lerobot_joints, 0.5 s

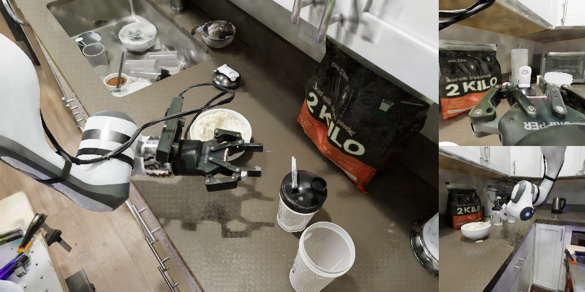R joints 9 6 -9 -145 -135 104 -17, 593 -168 208, 72 -68 13, -68 -73 -1, 55. Camera 308 -428 728, 37 50 -78, 81 -59 1
{"j1.pos": 9.2, "j2.pos": 5.7, "j3.pos": -9.1, "j4.pos": -145.3, "j5.pos": -135.1, "j6.pos": 104.5, "j7.pos": -16.8, "grip.pos": 63}

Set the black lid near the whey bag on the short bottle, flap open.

{"j1.pos": 9.0, "j2.pos": 3.6, "j3.pos": -8.4, "j4.pos": -146.8, "j5.pos": -133.8, "j6.pos": 104.5, "j7.pos": -19.0, "grip.pos": 62}
